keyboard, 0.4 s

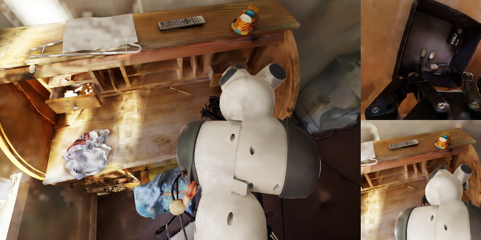R 295 743 504, -10 97 24, -48 -26 84, 52. Camera 1026, 0 87 49, 100 0 0

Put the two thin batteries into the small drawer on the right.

> a3 f10 w3 k5 e6 z7
